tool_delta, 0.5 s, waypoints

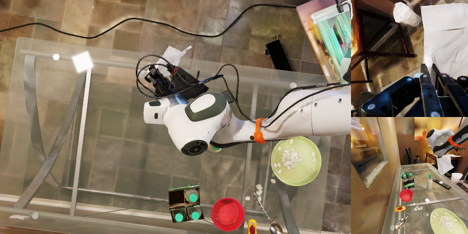R -74 1244 210, -34 63 70, 62 71 -34, 9. Camera 1508, -1 100 5, 100 1 0

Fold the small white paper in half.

R490500492518511450492
